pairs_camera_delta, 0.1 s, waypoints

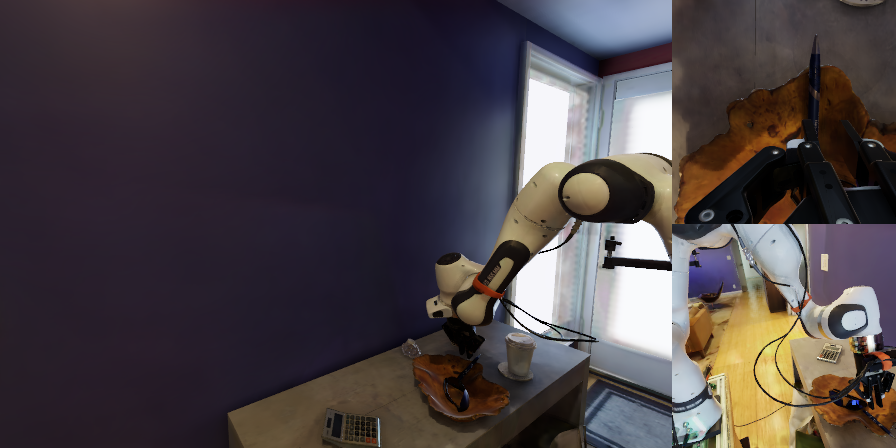R 405 400 1021, 28 89 36, 58 14 -80, 23. Camera 635, -1 -99 -13

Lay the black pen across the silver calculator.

position x=+0 y=+4 z=+6 rotation rx=+0.7 ry=-0.1 rz=-0.4 grip=+1
